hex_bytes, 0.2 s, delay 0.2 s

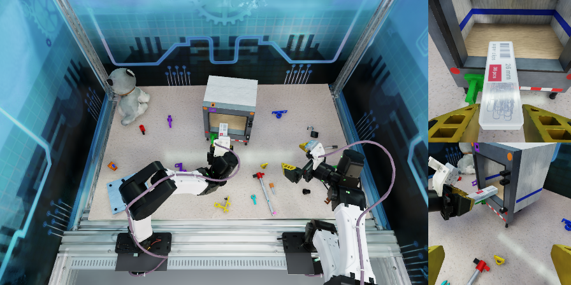R 260 760 396, -66 31 68, 72 -1 70, 93. L 20 874 502, 8 36 93, 100 0 -9, 35. Camera 984, -1 86 51, 100 1 0

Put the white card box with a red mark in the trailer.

80080080080080080000082380389E7F580A80DAE4
